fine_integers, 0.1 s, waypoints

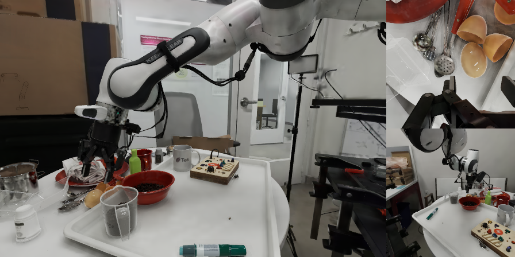R 791 133 87, 16 22 -96, -94 -25 -21, 60. Camera 335 482 322, 40 -90 -18, -92 -40 1
79130,13331,8706,-22859,17286,63,5983

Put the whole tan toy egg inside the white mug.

79233,13791,7217,-22848,17282,41,5973
